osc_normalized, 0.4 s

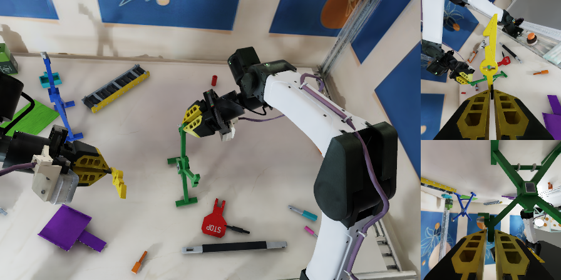R 367 -40 173, -14 85 -51, -99 -17 -2, 10. L 218 113 256, 0 -86 -51, -71 36 -61, 3. Camera -1 -2 699, 53 -14 -84, -8 -99 12

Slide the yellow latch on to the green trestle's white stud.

[0.003, 0.003, -0.007, 0.000, 0.000, 0.000, 1.00, 0.000, -0.001, 0.002, -0.005, 0.001, -0.001, 1.00]
